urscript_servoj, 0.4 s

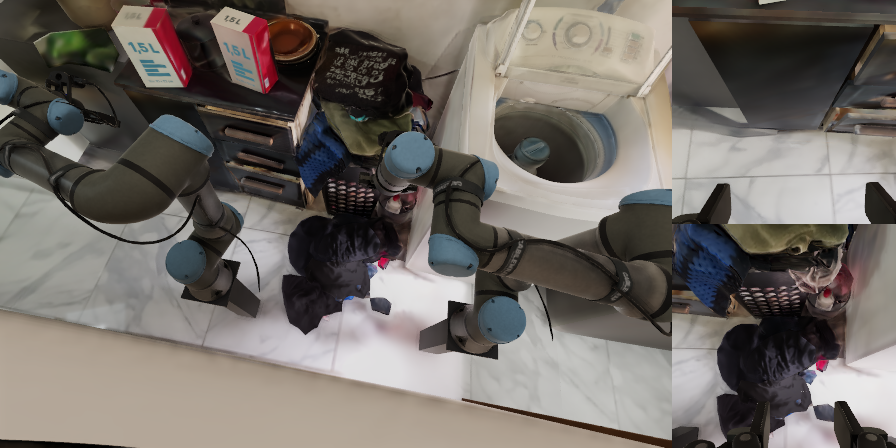R joints -3 -73 -99 -92 71 84, 243 -74 950, 36 6 -93, 4 -100 -5, 45. L joints -17 -83 -107 -72 64 72, 374 826 866, 48 -1 -88, -2 -100 1, 88. Camera -210 -33 1681, 41 8 -91, 18 -98 0
servoj([-0.0505, -1.2825, -1.7279, -1.6135, 1.2322, 1.4728]) # right
rq_move(123) # right
servoj([-0.2914, -1.4454, -1.8634, -1.2529, 1.1221, 1.2536]) # left
rq_move(0) # left

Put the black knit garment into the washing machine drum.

servoj([-0.0550, -1.7231, -1.6308, -1.2539, 1.3320, 1.4498]) # right
rq_move(124) # right
